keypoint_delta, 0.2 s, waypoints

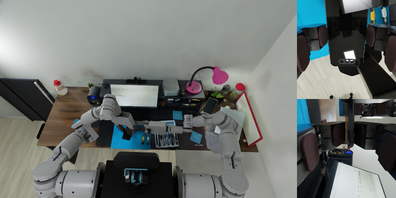R -135 1187 561, -99 4 11, -4 -100 2, 16. L -140 1191 512, 14 99 -1, 93 -14 -33, 76. Camera 1334, 1 82 57, 100 -1 0

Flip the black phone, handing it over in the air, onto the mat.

R502501501500497501500506501 L499501500491502503511499496
